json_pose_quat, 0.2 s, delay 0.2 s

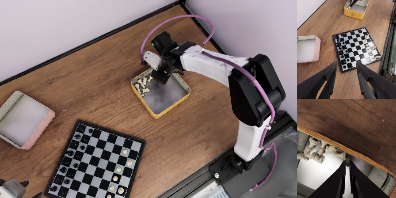R 444 -238 30, 29 16 -94, 50 -86 0, 7. L 258 272 204, 27 -61 -75, -91 -42 2, 43. Camera 152 -9 750, 29 -19 -94, -52 -86 2
{"right": {"position": [0.444, -0.238, 0.030], "rotation": [0.042, -0.951, -0.257, -0.165], "gripper": 0.007}, "left": {"position": [0.258, 0.272, 0.204], "rotation": [0.197, 0.790, -0.499, 0.297], "gripper": 0.043}}

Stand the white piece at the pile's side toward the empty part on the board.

{"right": {"position": [0.437, -0.238, 0.076], "rotation": [0.043, -0.952, -0.257, -0.160], "gripper": 0.002}, "left": {"rotation": [0.198, 0.790, -0.500, 0.296]}}
